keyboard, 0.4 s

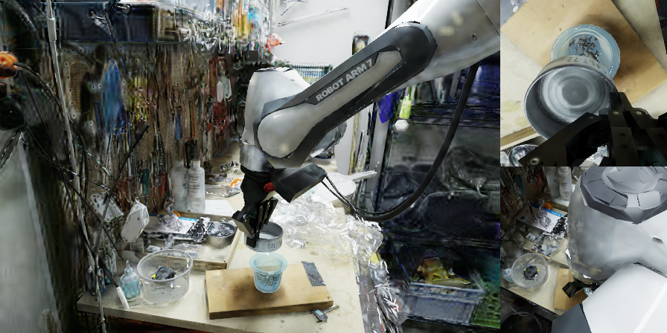R 12 370 618, -8 99 6, -58 0 -82, 4. Camera 506, 1 32 95, 100 -2 0

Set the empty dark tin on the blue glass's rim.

> d3 r1 s11 x4
